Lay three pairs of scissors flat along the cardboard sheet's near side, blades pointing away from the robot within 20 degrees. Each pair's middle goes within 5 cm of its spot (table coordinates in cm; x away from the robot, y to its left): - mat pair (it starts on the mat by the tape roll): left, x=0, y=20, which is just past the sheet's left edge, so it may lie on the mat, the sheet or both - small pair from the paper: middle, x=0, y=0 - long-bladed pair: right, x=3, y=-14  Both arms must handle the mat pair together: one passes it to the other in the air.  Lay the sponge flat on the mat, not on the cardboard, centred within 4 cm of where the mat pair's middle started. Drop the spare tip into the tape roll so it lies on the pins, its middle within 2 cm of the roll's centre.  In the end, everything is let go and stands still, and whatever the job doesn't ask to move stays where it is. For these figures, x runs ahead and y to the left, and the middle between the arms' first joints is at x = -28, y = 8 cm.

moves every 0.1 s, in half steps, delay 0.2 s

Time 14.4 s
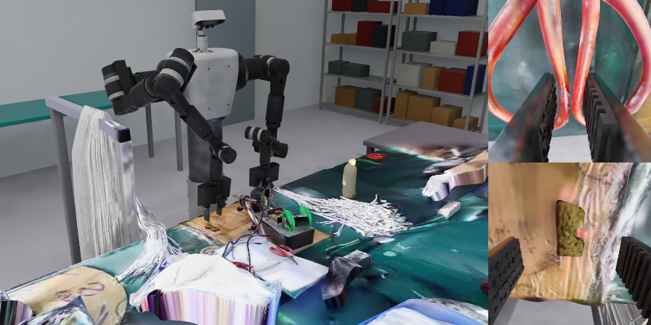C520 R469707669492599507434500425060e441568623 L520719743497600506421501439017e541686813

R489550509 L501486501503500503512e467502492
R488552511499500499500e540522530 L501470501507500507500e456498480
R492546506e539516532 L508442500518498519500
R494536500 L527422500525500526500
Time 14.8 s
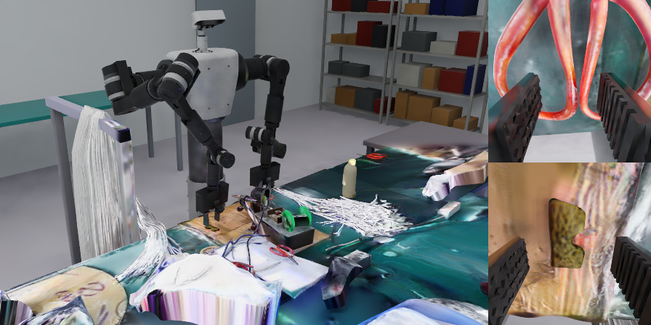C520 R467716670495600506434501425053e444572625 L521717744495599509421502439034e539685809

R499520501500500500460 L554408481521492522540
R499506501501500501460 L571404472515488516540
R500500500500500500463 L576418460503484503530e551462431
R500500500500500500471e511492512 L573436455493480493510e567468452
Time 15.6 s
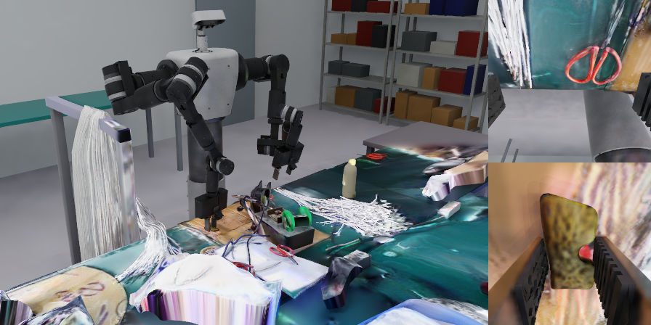C520 R466720670494600505435500424028e449573629 L541690737480596520429500429080e546675788

Le520498505
L507500501
L501500499
hold
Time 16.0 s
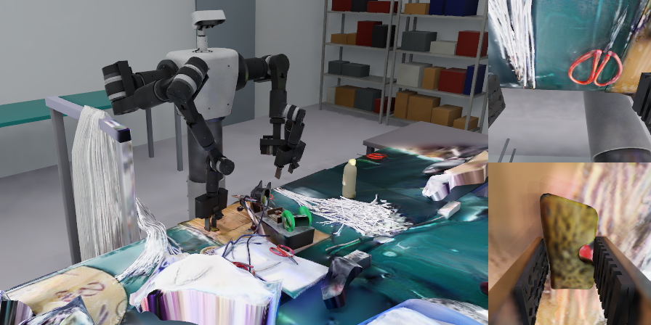C520 R466720670494600505435500424028e450573630 L542690737480596520430501429080e548675788

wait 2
R499482499500500503490
R496462496500500506490
R479462478500502506490
R461470462500502506490
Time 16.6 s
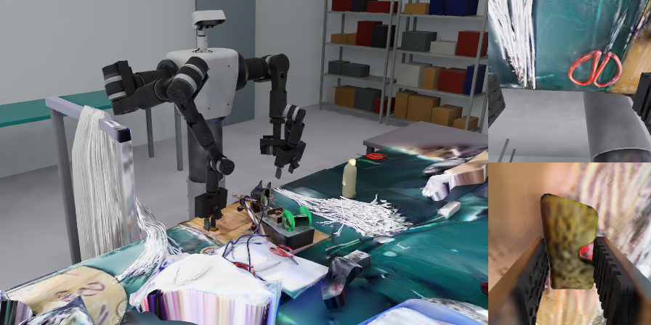C520 R466718670491600505435498424027e448571628 L542690737480596520430501428080e548675788

R436486445
R421498432e446474468
R436518448500502494490e468488482
R460534464498502490490
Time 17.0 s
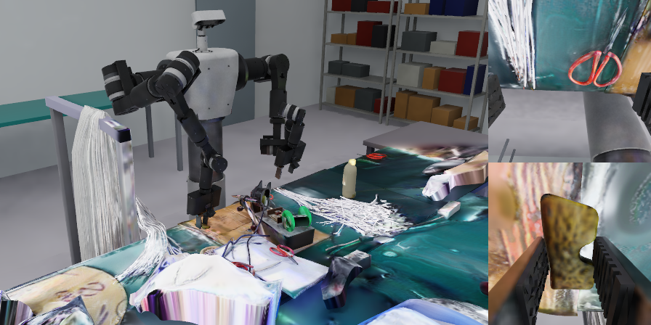C520 R454714660489599505435497424027e441567624 L542690737480596520430501428080e548675788

R479536484
R489532498501500499490
R496518502e516510509
R497506500e513500509
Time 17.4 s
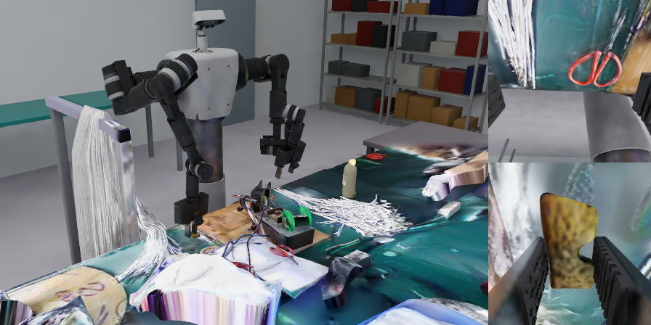C520 R448720656493600505435499424027e439568622 L542690737480596520430501428080e548675788

hold
hold
hold
R501500501500500500517
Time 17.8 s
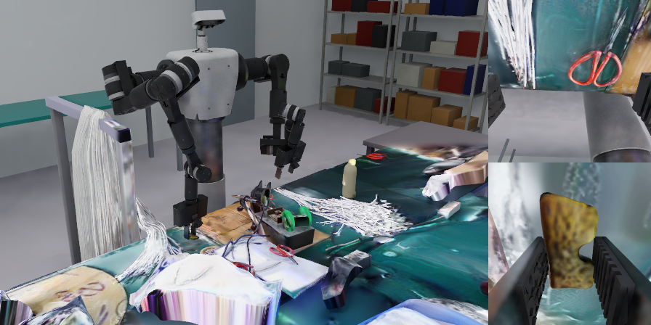C520 R448721656494600506435500424027e439569622 L542690737480596520430501428080e548675788

R500500500500500500517
R500500500500500500512
hold
hold
hold
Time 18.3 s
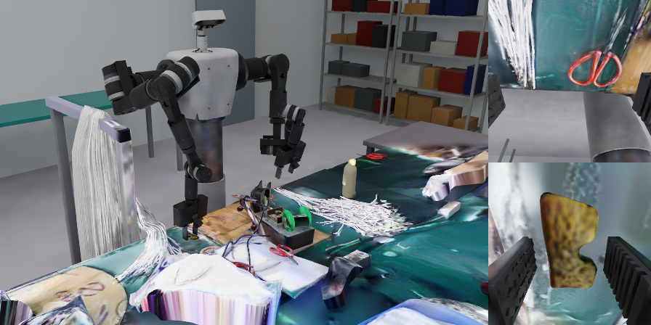C520 R448721656494600506435500424043e439568622 L542690737480596520430501428080e548675788

R503484500500500503500
R504466501500500506500
R525456490497498503500
R544454483496496499500
R579464472494490489517
R607472462492486482517
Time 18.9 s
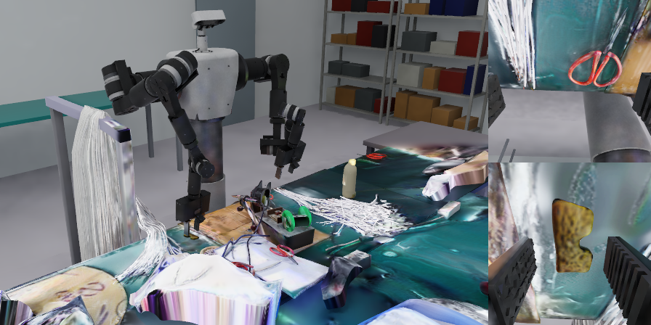C520 R451714655490599504436497423043e439564623 L542690737480596520430501428080e548675788

R621486464492486482505
R626496468492486485500e532508521
R619508475492488488500e541520526
R608514481492490491500
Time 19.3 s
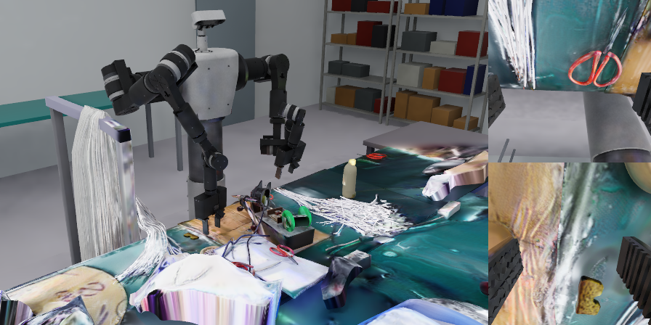C520 R476710646503600498444500417061e440562624 L542690737480596520430501428080e548675788

R576512490495492493500
R549510493497494497500
R524504497
R507502501
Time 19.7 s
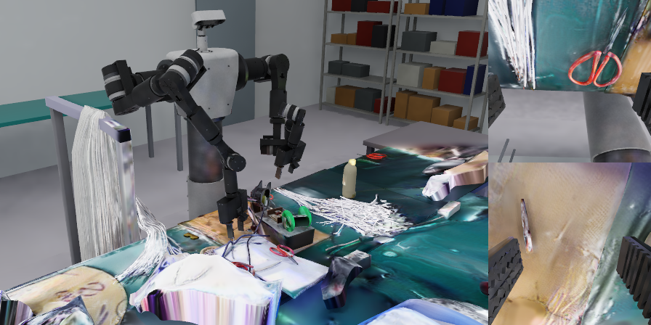C520 R493712642509599494449499414061e445566627 L542690737480596520430501428080e548675788

hold
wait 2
R500510506501500499508
R503522511501500499508
R503530511
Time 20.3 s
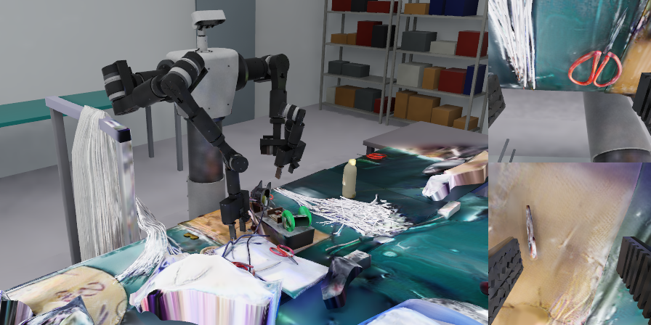C520 R494713643508599494450499414065e447568628 L542690737480596520430501428080e548675788

R502532510
R500528506
R499524504e515514511
R499514501e510506509
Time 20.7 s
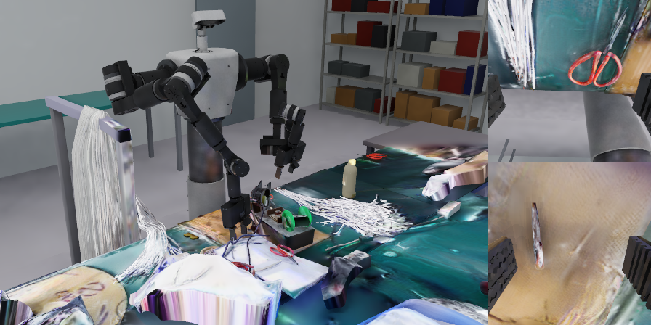C520 R495718646509599495450500413068e449572629 L542690737480596520430501428080e548675788

R497504500
hold
hold
R501502499
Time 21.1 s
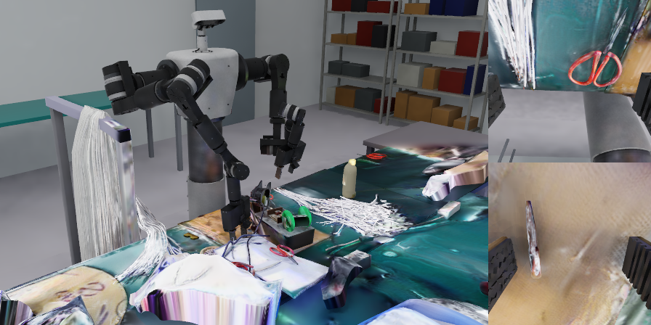C520 R495720645509599495450500413068e450573630 L542690737480596520430501428080e548675788

R501504499
R501504499
hold
R500504500
hold
R500502500
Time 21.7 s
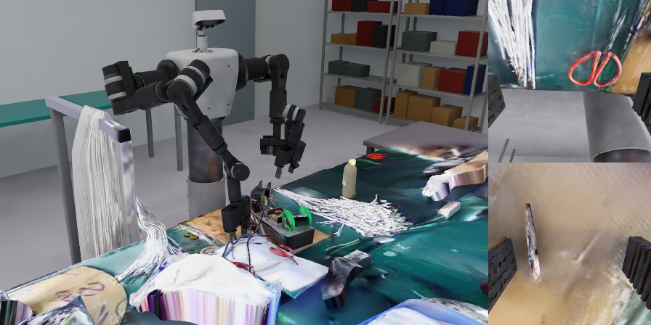C520 R495721645509599495450500414068e450574630 L542690737480596520430501428080e548675788

R500500500
hold
R500498500
R500498500
hold
R500500500500500500460
R500500500500500500460
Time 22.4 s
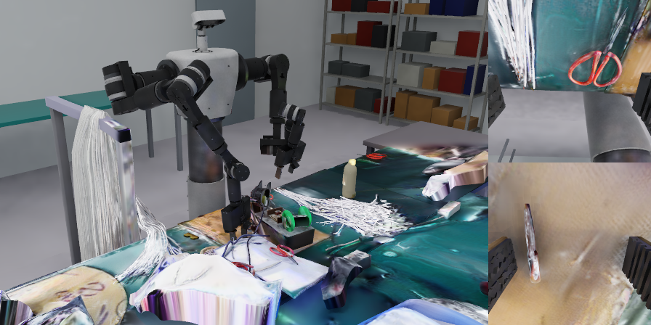C520 R495721645509599495450500413068e450574630 L542690737480596520430501428080e548675788

R499500499500500500460
R500500500500500500465
R500500500500500500477
R500500500500500500495
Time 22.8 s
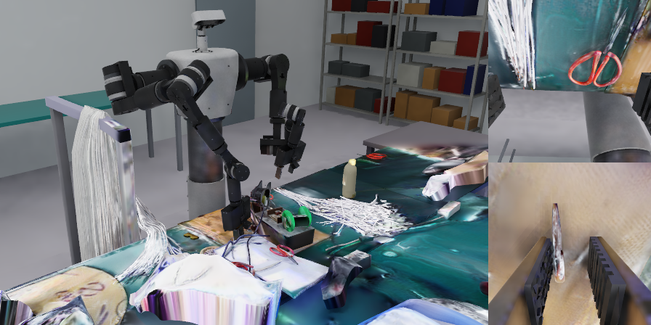C520 R495721645509599495450500413005e450574630 L542690737480596520430501428080e548675788

R500500500500500500495
R500500500500500500495
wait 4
R496484499
R494470495
R486450482500504500495
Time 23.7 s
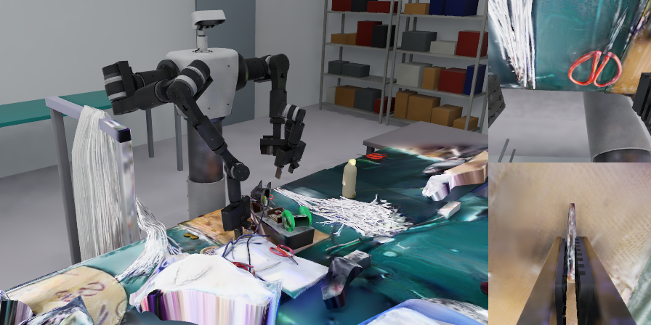C520 R495720645509599495450500413005e449572630 L542690737480596520430501428080e548675788

R479438473499508501495
R462458453495524503496e480446498
R448482438493538505495
R432496423492544506495
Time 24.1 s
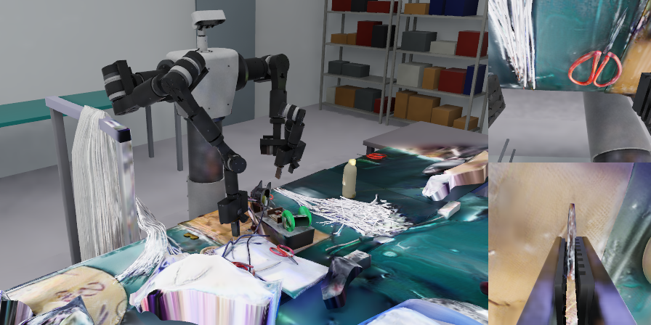C520 R491710640508599493442499418005e446565628 L542690737480596520430501428080e548675788

R428500419492550506495
R441508431495538506495
R458516448496522504495
R474524469497512503495e501516496
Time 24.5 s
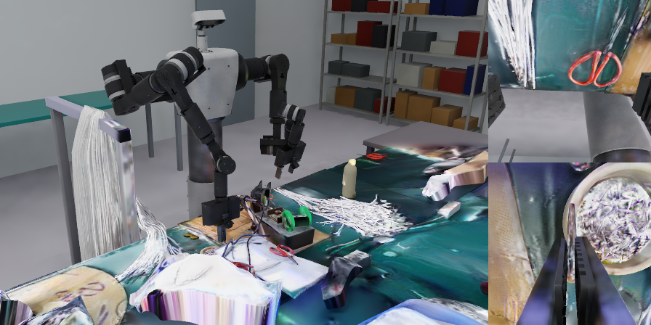C520 R477711626499599487420492440005e443561627 L542690737480596520430501428080e548675788

R483528480e504520498
R490520491
R494508497
hold
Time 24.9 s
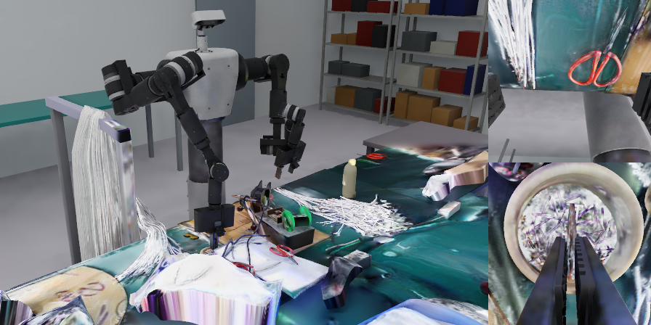C520 R472715621497599486417489445005e442563626 L542690737480596520430501428080e548675788

hold
hold
R500500500500500500517
R500500500500500500517
R500500500500500500509
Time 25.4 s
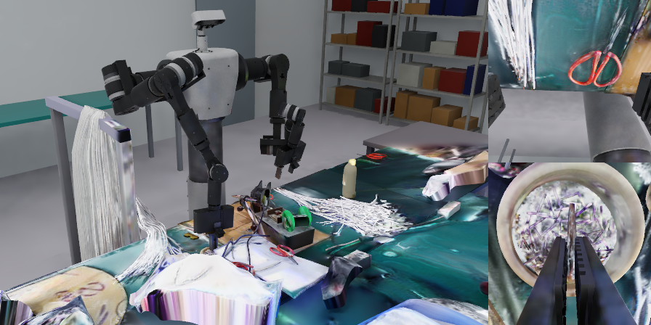C520 R472715621497599486417489445012e442564626 L542690737480596520430501428080e548675788

hold
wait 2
R500484500
R500466500
R503430497500498500500
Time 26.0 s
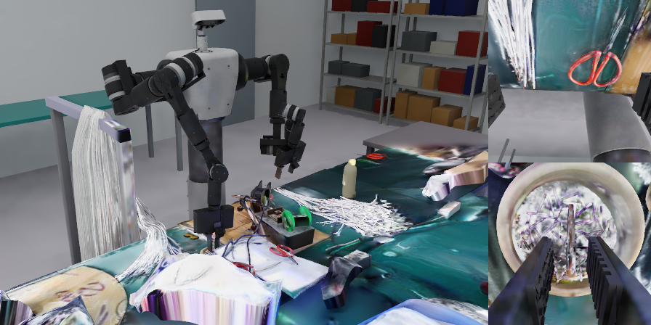C520 R472715621497599486417489445021e441561626 L542690737480596520430501428080e548675788

R504404496
R519398476494482497500
R529406459490464499500
R526434462492468500540
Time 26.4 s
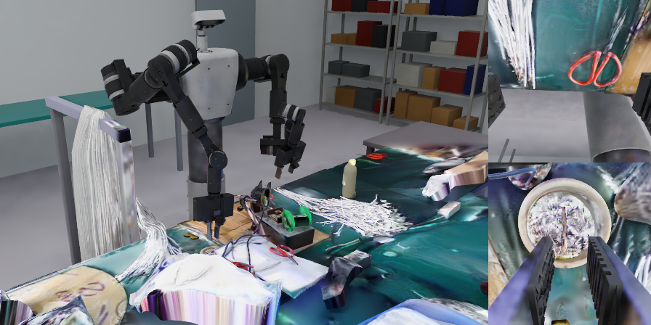C520 R473698619497599484421488440021e436552626 L542690737480596520430501428080e548675788

R523460472493478499540
R511482485496488499540
R503494497500496500522
R500500500500500500507
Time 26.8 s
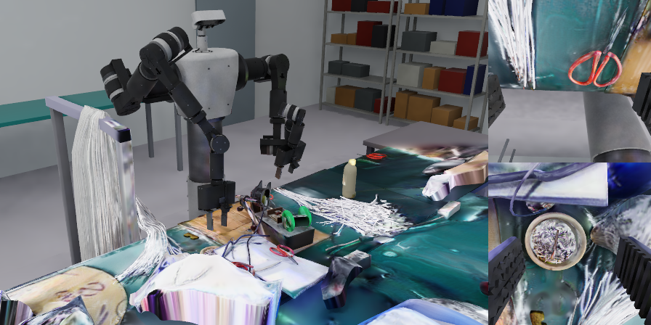C520 R476689613500598479433485427072e432545626 L542690737480596520430501428080e548675788

hold
hold
hold
R503500497e500502500
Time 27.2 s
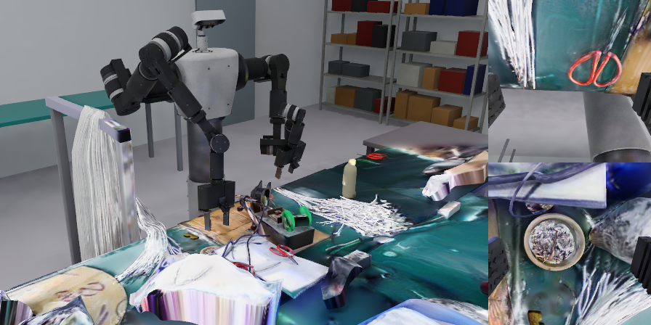C520 R476689613500598480433485427079e431545626 L542690737480596520430501428080e548675788

R508504488e504506498
R517508475501496501500e507514498
R528510463503494500500e508518497
R533512451501494499500e511524497
R536512441500492497500e514528496
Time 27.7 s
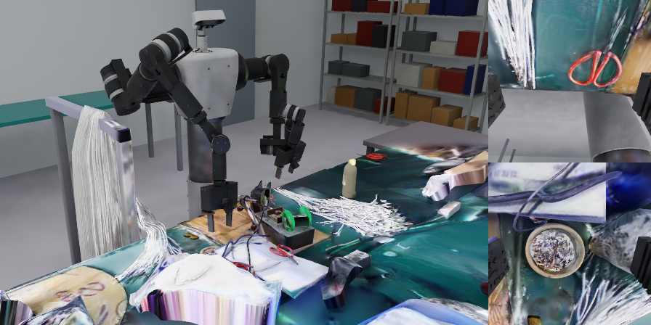C520 R480689608501598481435486425079e432547625 L542690737480596520430501428080e548675788

R542512433500490497500e514532496
R543510428498490496500e514534496
R545508425497488495500e514534496
R544504427495486493500e515532498
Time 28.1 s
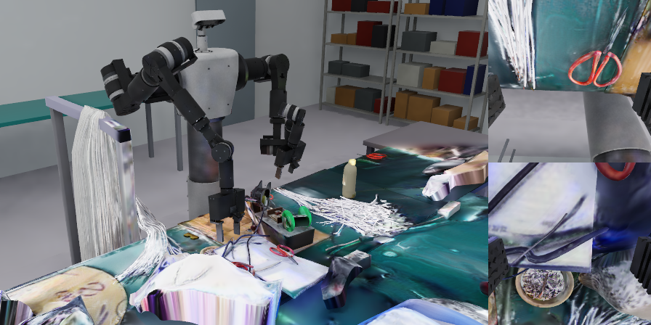C520 R489691595505598481441488420079e434553624 L542690737480596520430501428080e548675788

R540502428495488493500e513530498
R535498434494488495500e511528499
R531496444493490496500e510524498
R525496460496492496500e508518500
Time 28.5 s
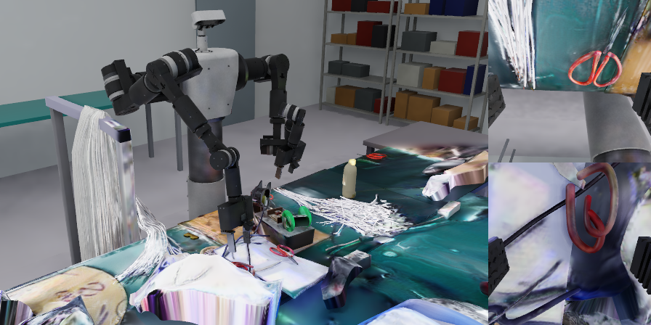C520 R498691581511597479449488415079e437559624 L542690737480596520430501428080e548675788

R514498478497494497500e504510501
R501502490e503504500
R501502499
hold
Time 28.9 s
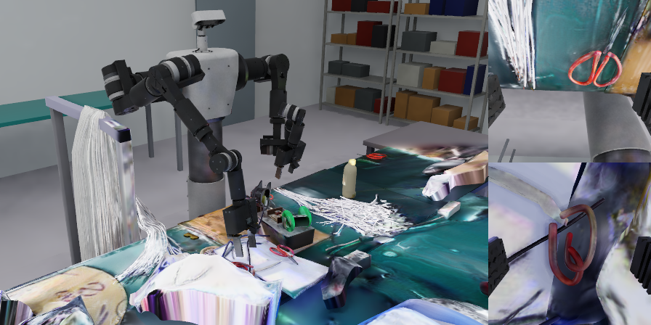C520 R501691575514596478453487413079e438561624 L542690737480596520430501428080e548675788

hold
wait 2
R500516494501500499483
R499532489504500498483
R498548487506498500493
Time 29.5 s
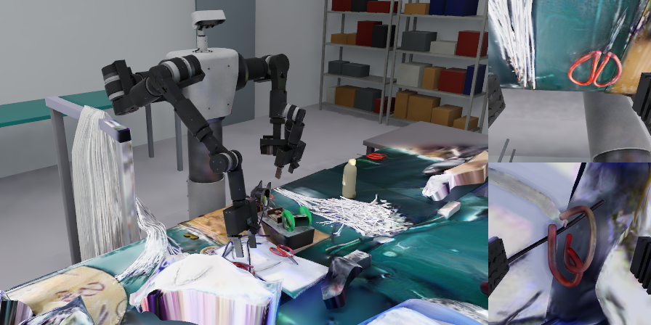C520 R502692575514596477453487413069e437564623 L542690737480596520430501428080e548675788

R498554485e471572463
R497548492e470562468
R500536500
R499520501
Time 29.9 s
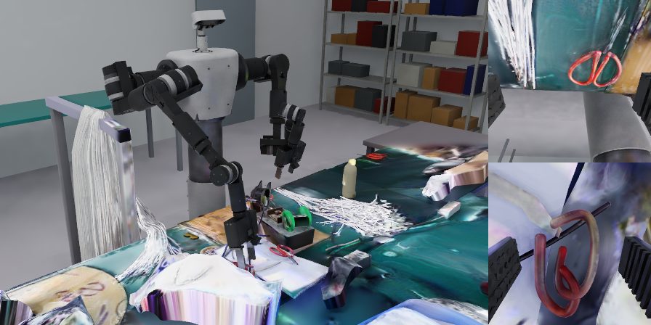C520 R502701572515597479454488412063e435573619 L542690737480596520430501428080e548675788

R500506500
hold
hold
hold
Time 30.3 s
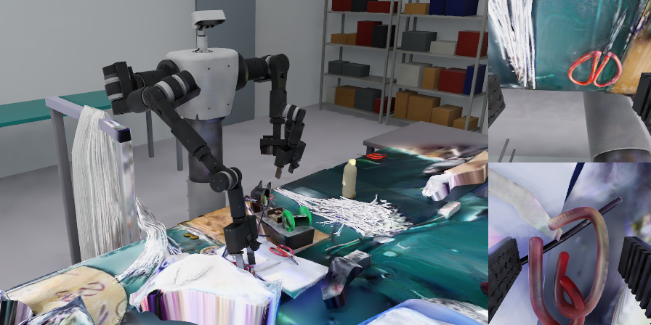C520 R502703572515597479454488412063e434577618 L542690737480596520430501428080e548675788

hold
R499502501503500500500
R499504501
R499504499
R500504500e487514491
R500500500
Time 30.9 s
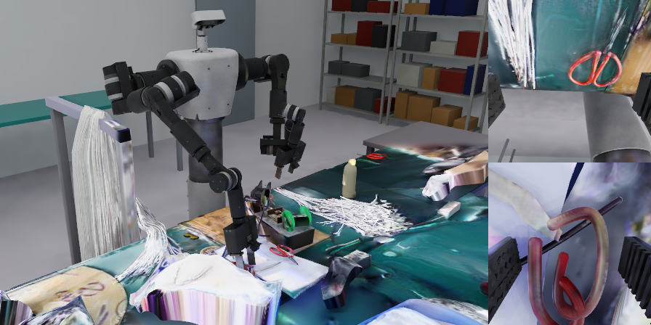C520 R502704572515597480454489412063e433578617 L542690737480596520430501428080e548675788

R500500500500500500500
hold
hold
R500500500500500500460
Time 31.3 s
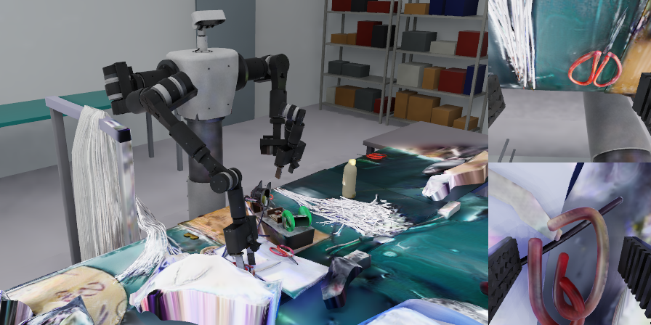C520 R502704572515597480454489412063e432579616 L542690737480596520430501428080e548675788

R500500500500500500460
R500500500500500500460
R500500500500500500460
R500500500500500500460
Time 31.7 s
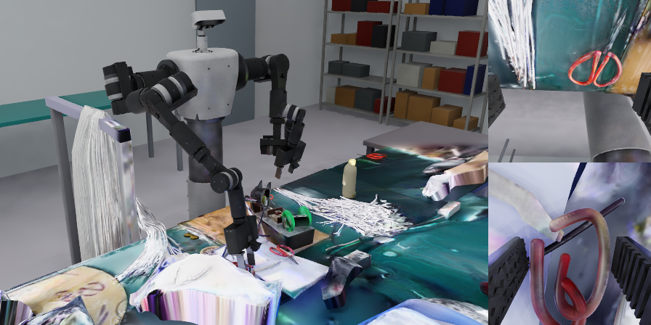C520 R502704572515597480454489412054e432578616 L542690737480596520430501428080e548675788

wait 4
R499482504
R499462507
R498438520499506501490
R496422531497514503490
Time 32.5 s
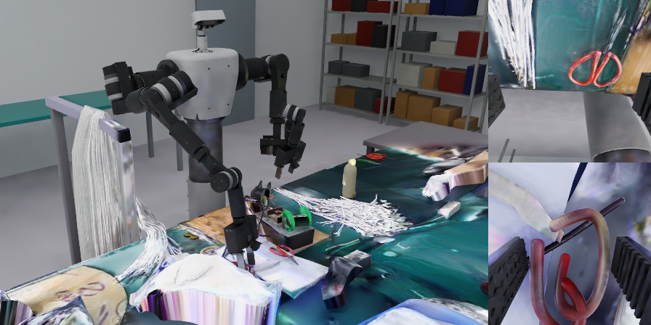C520 R502701573515597480454489412054e433574618 L542690737480596520430501428080e548675788

R487438556492532509490
R482462577488550513490
R476472599484560521490
R473470611483568522490e597460617
